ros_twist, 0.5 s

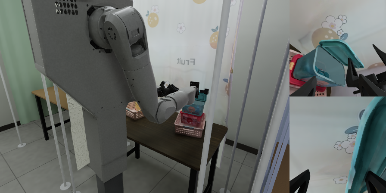R 791 -18 304, 86 49 -16, -13 -8 -99, 78. L 655 57 287, 97 -8 -22, 16 -50 85, 59. Base. Head 0 62. Camera -377 -756 723, 62 71 -34, 75 -66 0

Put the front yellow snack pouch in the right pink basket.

right_twist: {linear: {x: 0.063, y: 0.034, z: 0.075}, angular: {x: 0.04, y: -0.08, z: 0.01}}
right_gripper: {position: 0.078}
left_twist: {linear: {x: 0.000, y: 0.000, z: 0.000}, angular: {x: 0.00, y: 0.00, z: 0.00}}
left_gripper: {position: 0.060}
cmd_vel: {linear: {x: 0.000, y: 0.000}, angular: {z: 0.000}}
head: {pan: 0.00, tilt: 0.00}
